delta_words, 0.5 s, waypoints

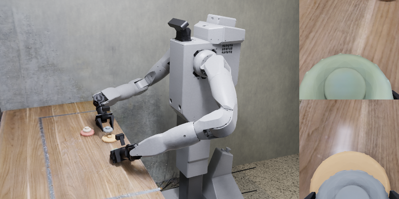R -250 843 1798, 34 58 -74, -90 -1 -43, 60. L -174 888 1572, -50 48 72, 82 0 57, 73. Base. Camera 903, 0 34 94, 100 0 0

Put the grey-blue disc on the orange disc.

R right 15 down 13 near 25 tipaway 0 close 41 L right 0 close 41 B500500500
